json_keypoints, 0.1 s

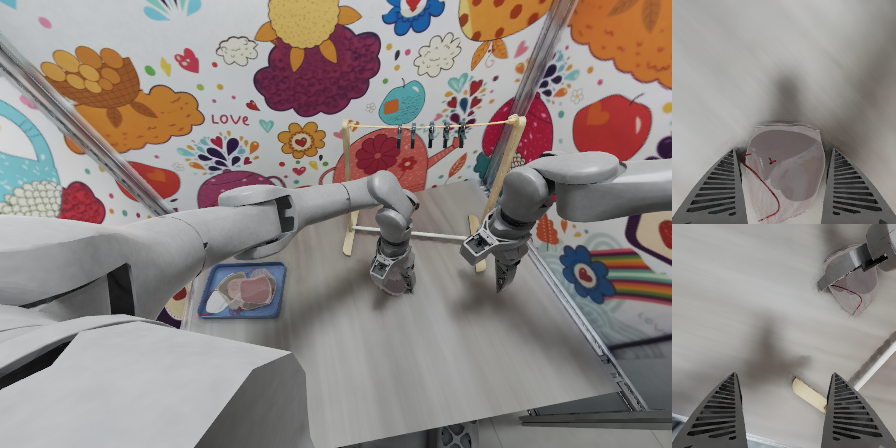R 432 -165 130, 3 -2 -100, 77 64 2, 118. L 420 59 12, -1 0 -100, 36 93 0, 118. Base. Head 15 55. Camera 52 41 818, 55 24 -80, 22 -97 -14
{"right": {"points": [427.8, -163.4, 250.1, 378.7, -209.3, 129.2, 485.1, -121.6, 131.3]}, "left": {"points": [420.9, 59.1, 132.4, 444.9, 123.4, 12.1, 394.7, -5.5, 12.7]}, "base": [0.0, 0.0, 0.000], "head": [0.259, 0.953]}

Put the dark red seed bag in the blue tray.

{"right": {"points": [427.8, -163.3, 250.2, 377.9, -209.8, 129.3, 485.6, -120.9, 131.4]}, "left": {"points": [421.6, 58.7, 132.7, 445.6, 120.6, 12.5, 396.8, -3.5, 12.8]}}
